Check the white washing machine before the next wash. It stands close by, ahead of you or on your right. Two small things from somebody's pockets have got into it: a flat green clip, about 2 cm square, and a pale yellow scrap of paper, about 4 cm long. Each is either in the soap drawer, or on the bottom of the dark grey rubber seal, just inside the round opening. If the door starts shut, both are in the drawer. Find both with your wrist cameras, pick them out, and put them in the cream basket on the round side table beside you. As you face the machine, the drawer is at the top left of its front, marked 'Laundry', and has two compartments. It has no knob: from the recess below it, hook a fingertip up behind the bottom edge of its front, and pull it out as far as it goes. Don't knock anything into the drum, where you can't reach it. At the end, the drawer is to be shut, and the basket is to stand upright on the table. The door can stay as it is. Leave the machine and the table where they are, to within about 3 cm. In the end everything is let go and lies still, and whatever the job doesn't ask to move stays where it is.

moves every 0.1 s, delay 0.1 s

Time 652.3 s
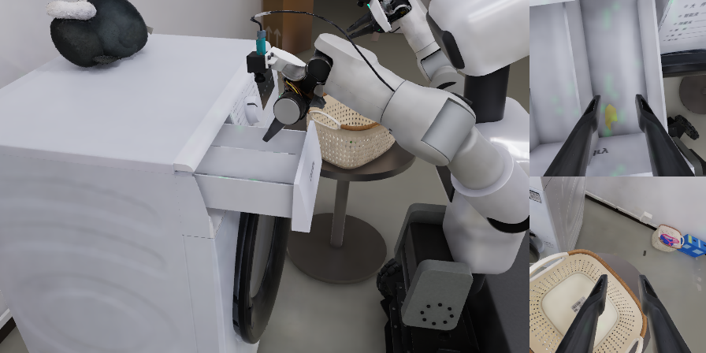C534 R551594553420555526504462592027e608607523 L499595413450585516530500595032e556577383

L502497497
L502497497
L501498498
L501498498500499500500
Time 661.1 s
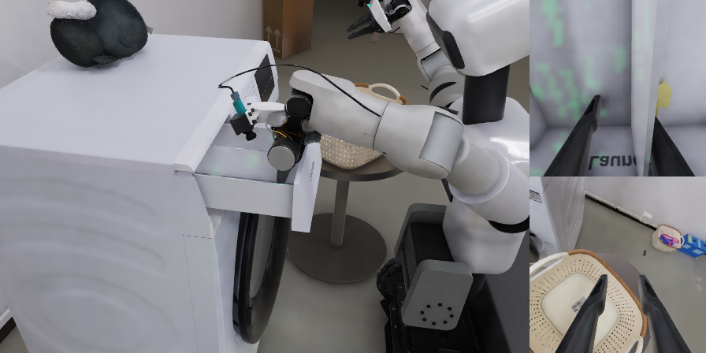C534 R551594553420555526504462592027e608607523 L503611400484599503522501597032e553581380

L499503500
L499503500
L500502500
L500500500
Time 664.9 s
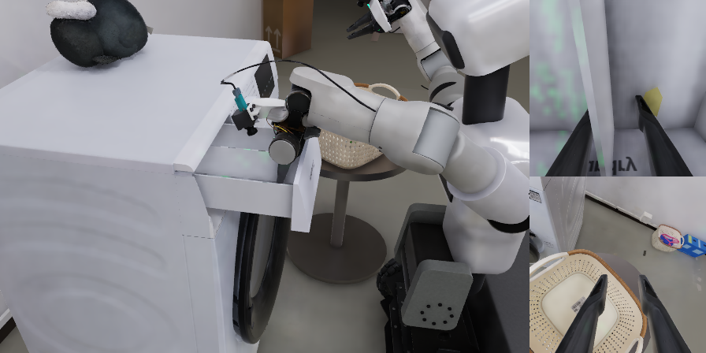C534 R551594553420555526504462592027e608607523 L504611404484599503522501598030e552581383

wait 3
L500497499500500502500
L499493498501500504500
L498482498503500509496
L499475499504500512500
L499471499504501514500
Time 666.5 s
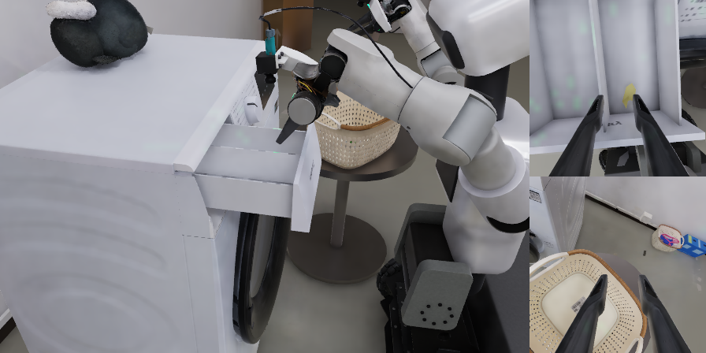C534 R551594553420555526504462592027e608607523 L504593408454588514527500596027e560574379

L501497503500501501500
L500498503
L500498504500501502500
L501497504
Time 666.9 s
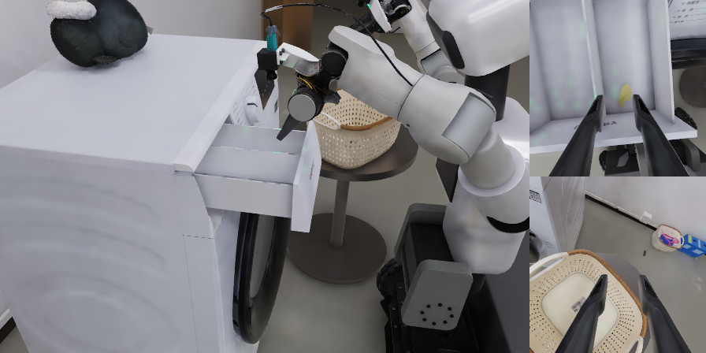C534 R551594553420555526504462592027e608607523 L504592409453587514529500596027e560574379

L501497503
L501497503500501501500
L501497503
L501497504501501501500
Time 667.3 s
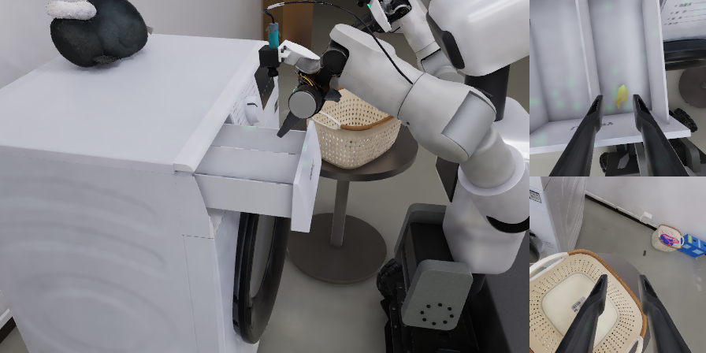C534 R551594553420555526504462592027e608607523 L504591410452587515530500595027e560574380

L501497503
L500498502
L500498502
hold
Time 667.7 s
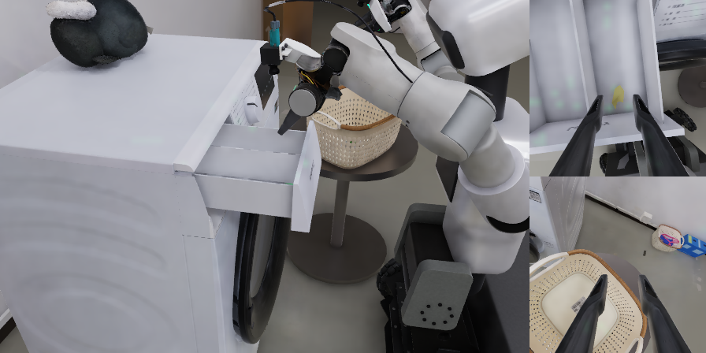C534 R551594553420555526504462592027e608607523 L504591412452586516531499595027e560574380

hold
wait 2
L500519500497499491500e494504505
L503554499492497473500e483513518
L505560498490497470500e481516521
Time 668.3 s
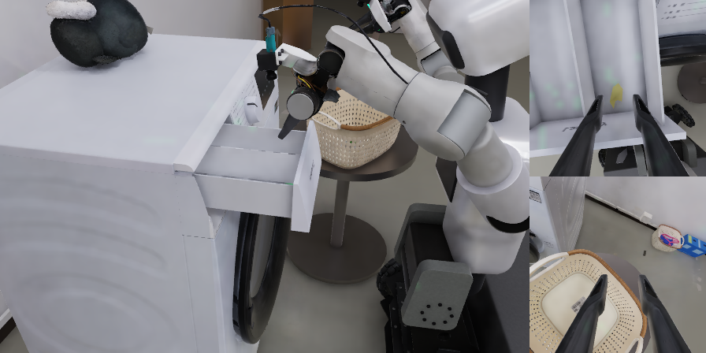C534 R551594553420555526504462592027e608607523 L505597412462592513530499596027e558575382

L502530499494499485500e490509511
L500507500499500497500
hold
hold
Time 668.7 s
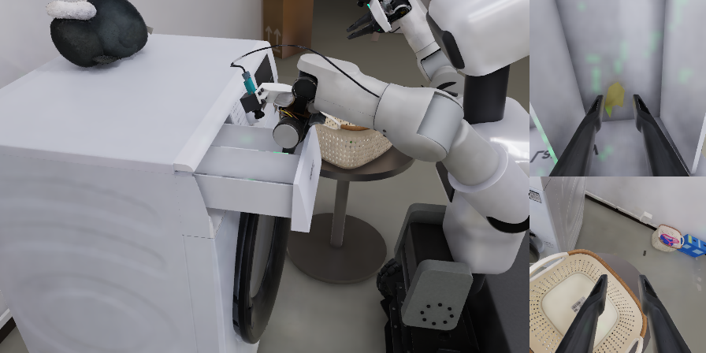C534 R551594553420555526504462592027e608607523 L506608412481598506528499596027e554578387

hold
hold
L500501498
L501502498499500499500
L502503498499500498500
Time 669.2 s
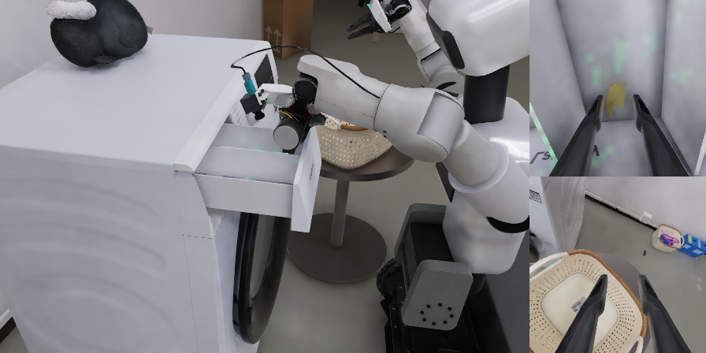C534 R551594553420555526504462592027e608607523 L506608412481598506528499596027e554579386

L502503498499500498500
L502503498e496506495
L501504499500500498500e495507495
L501505500500500497500
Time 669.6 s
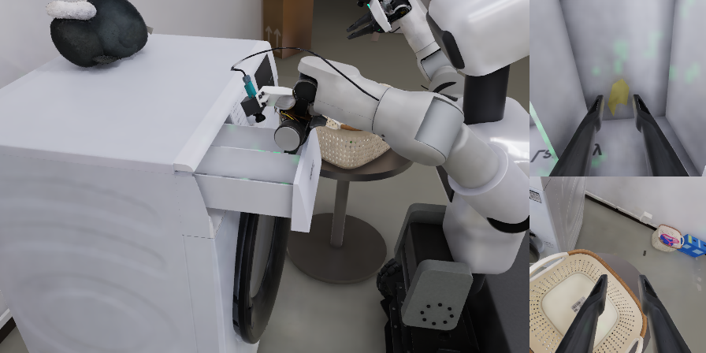C534 R551594553420555526504462592027e608607523 L507609411483598505528500596027e554579385

L500504499
L500503500
L500503500
L500503500
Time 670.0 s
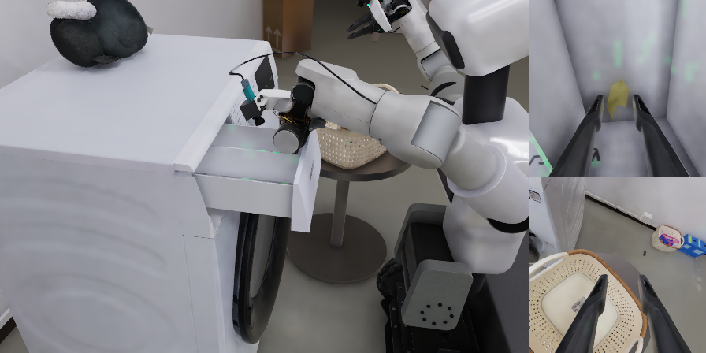C534 R551594553420555526504462592027e608607523 L507610411485599505528499596027e553580385

L500503499
L500503499
L500503499
L500503500
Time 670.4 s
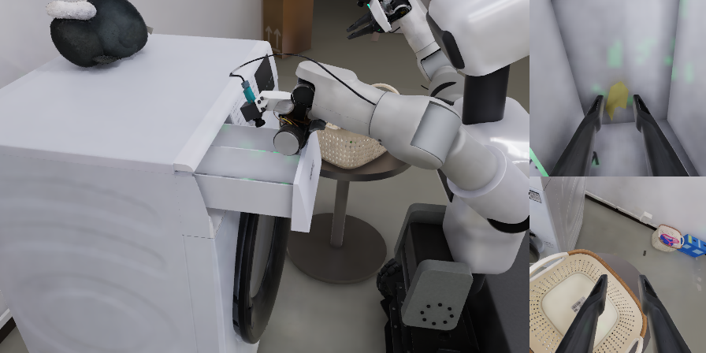C534 R551594553420555526504462592027e608607523 L507611411485599505528500596027e553580385

L499503500
L500500500
hold
hold
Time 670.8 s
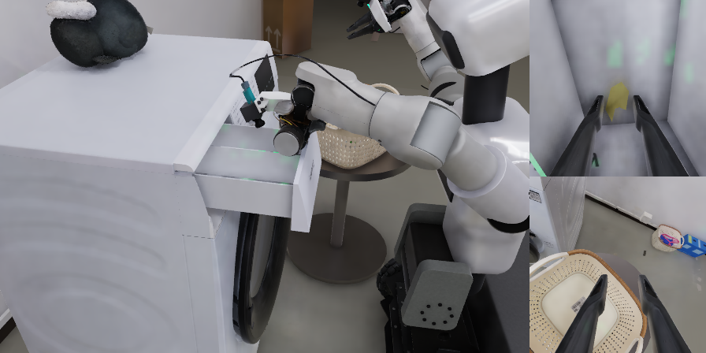C534 R551594553420555526504462592027e608607523 L507611411485599505527500596027e553580384

hold
L500500500500500500483
L499502500500500500483
L499502500500500500491
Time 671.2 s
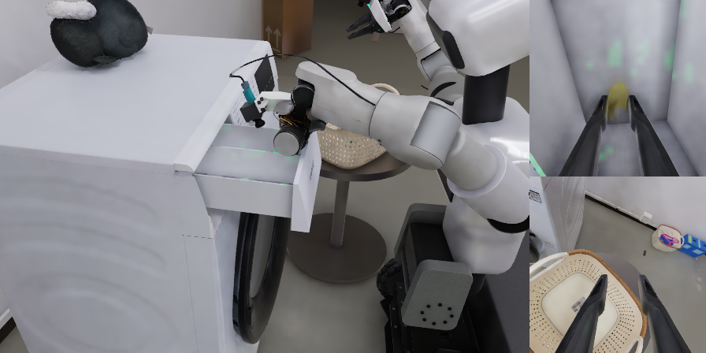C534 R551594553420555526504462592027e608607523 L507611411485599505527500596017e553580384

hold
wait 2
L500503500500500500506
L500503500
L500502500
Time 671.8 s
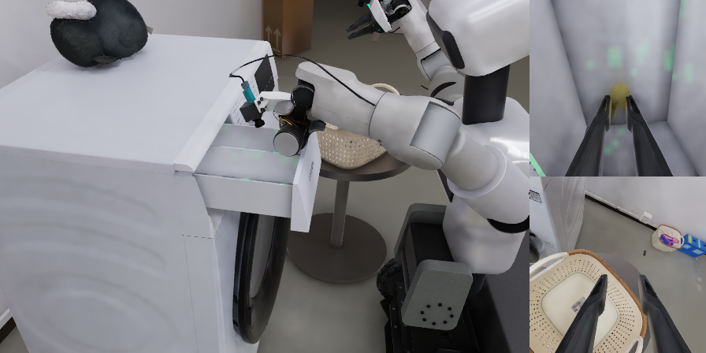C534 R551594553420555526504462592027e608607523 L507611411484599505527499596014e553580384

L501501500
L501500500
hold
hold
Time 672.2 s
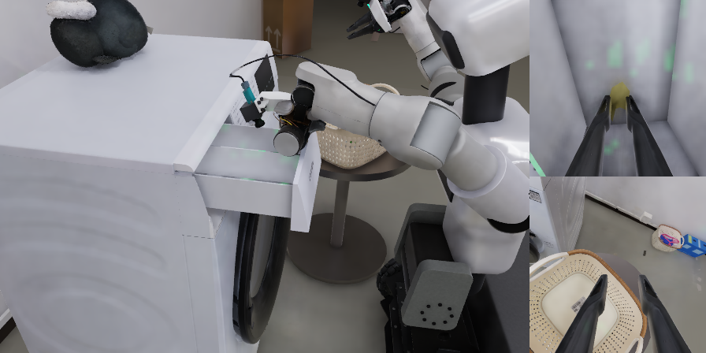C534 R551594553420555526504462592027e608607523 L507611411484599505527499596014e553580384

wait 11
L499497500500500502500
L499493501501500503500
L497483502503500508500
L496476503504500513500
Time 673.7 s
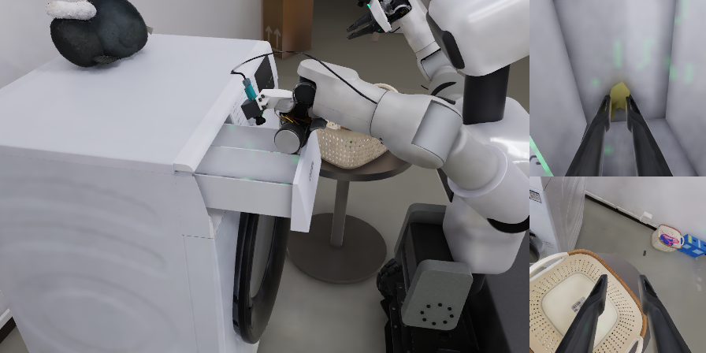C534 R551594553420555526504462592027e608607523 L507609411481598506527500596014e554579384

L497471502504500515500
L498468501505500515500
L499466500505501515500
L500466500505502515500
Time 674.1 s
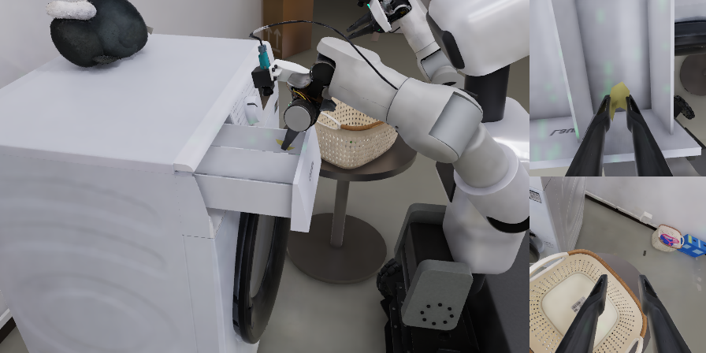C534 R551594553420555526504462592027e608607523 L505598412462592511528500596014e558575382

L500480500503501509500
L500493500501500503500
hold
hold
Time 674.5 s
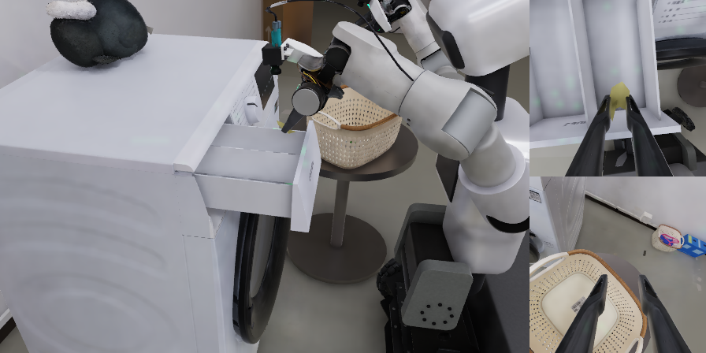C534 R551594553420555526504462592027e608607523 L506591412453587515529499596014e560573380

L499498499499502503500e501500498
L496496497494509509500e502500493
L493493496489518517500e504500488
L494489497485525522500e506500483
L498486502483530524500e507501481
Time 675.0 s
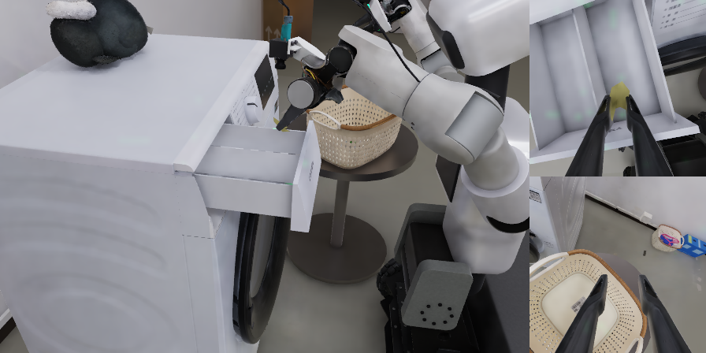C534 R551594553420555526504462592027e608607523 L503589411441579514545518587014e561574377

L504486507483534525500e508502479
L511489511483534522500e509503479
L516492511485531519500e508504482
L516495510488525514500e507504485
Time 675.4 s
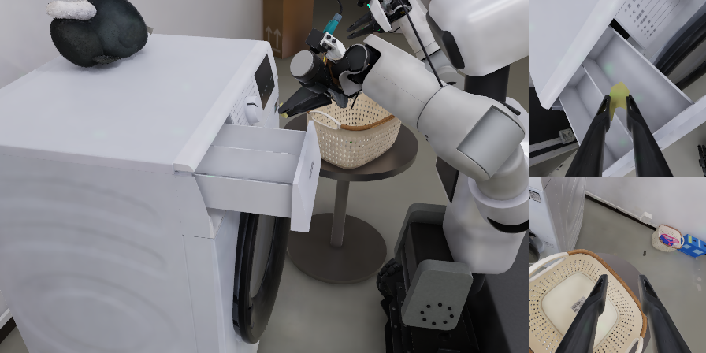C534 R551594553420555526504462592027e608607523 L506585414427561529567557548014e564574369

L511498506493515508500e504502492
L505499502498506503500e502501497
hold
hold
